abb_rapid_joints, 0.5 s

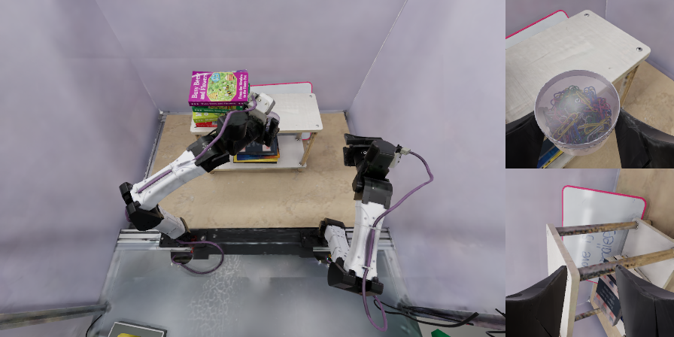R joints -15 44 65 -42 -1 75, 263 -339 356, 90 -24 -37, -41 -16 -90, 48. L joints -58 86 99 -22 -18 -2, 290 -53 428, 76 -63 -17, -64 -77 -2, 66. Camera -176 -3 952, 49 1 -87, 0 -100 -1
T_ROB_R: MoveAbsJ [-15.3,43.6,65.0,-42.1,-0.7,74.9], vmax, fine, tool0;
T_ROB_R: g_MoveTo 48.2;
T_ROB_L: MoveAbsJ [-58.3,85.9,98.7,-21.6,-18.0,-1.5], vmax, fine, tool0;
T_ROB_L: g_MoveTo 66.4;

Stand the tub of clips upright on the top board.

T_ROB_R: g_MoveTo 47.8;
T_ROB_L: MoveAbsJ [-55.4,100.8,113.1,-17.7,-10.8,-0.4], vmax, fine, tool0;
T_ROB_L: g_MoveTo 55.2;
